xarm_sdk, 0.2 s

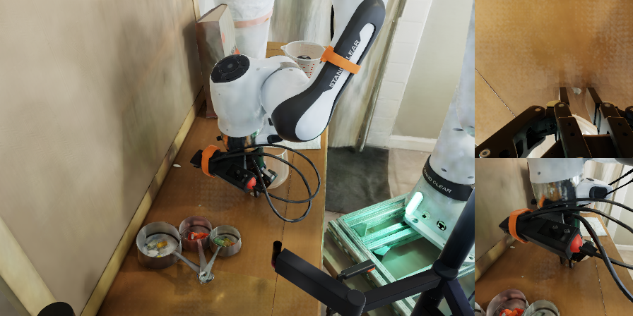R 186 404 19, 9 -19 -98, 88 47 -1, 24. Camera -415 715 680, 70 -32 -64, -41 -91 0
arm.set_servo_cartesian([186.4, 404.2, 19.0, -179.3, 11.8, 118.4])
arm.set_gripper_position(233)

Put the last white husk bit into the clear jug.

arm.set_servo_cartesian([187.5, 403.8, 14.2, -179.3, 11.8, 118.4])
arm.set_gripper_position(231)
